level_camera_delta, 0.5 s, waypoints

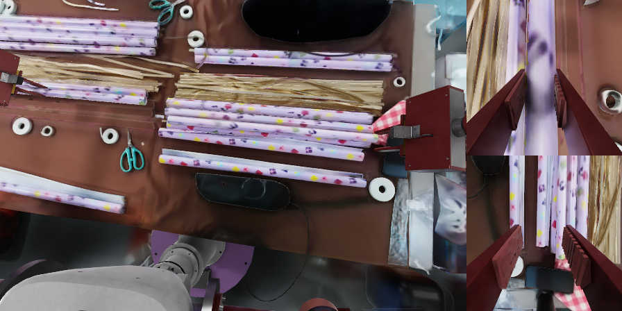R 344 597 121, -35 94 4, 11 0 99, 37. L -703 732 337, 53 85 -6, -11 0 -99, 22. Base. Camera 820, -5 99 14, 100 5 0

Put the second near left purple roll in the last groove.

R500500500500500500501 L657490562496499499494 B500500500
